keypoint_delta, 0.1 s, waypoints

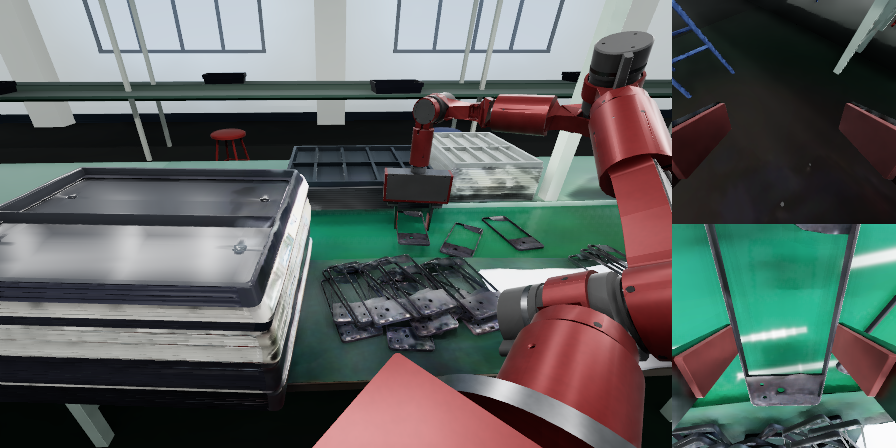R 201 424 738, 1 100 0, 99 -1 -11, 77. L -675 813 9, -55 66 52, 68 -1 73, 91. Base. Head -48 30. Camera 457, 0 50 87, 100 0 0

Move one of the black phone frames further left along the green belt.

R494497504511499491489500508 L500501500497499497503500503 B500500500 E501500
